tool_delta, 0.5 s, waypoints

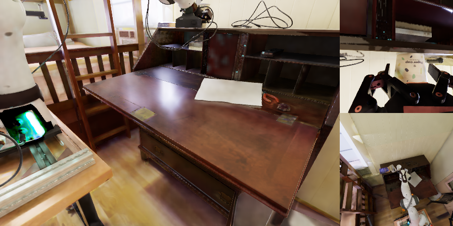R 173 -2 1050, 46 43 78, -86 0 51, 88. Camera 281, 0 48 88, 100 1 0

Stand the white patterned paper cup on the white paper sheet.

R496501497500501501499
